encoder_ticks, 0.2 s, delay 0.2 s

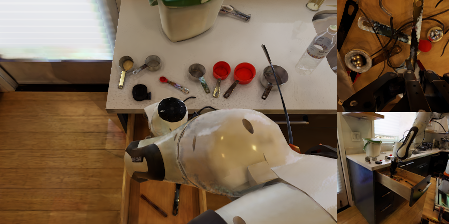R joints -7 19 14 -142 5 168 -56, 501 68 -117, 12 9 -99, -83 56 -5, 10. Camera 224 104 691, 44 -11 -89, -24 -97 0
1964,2262,2203,434,2101,3964,1409,10

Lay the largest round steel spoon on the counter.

1936,2184,2235,404,2132,3907,1388,0
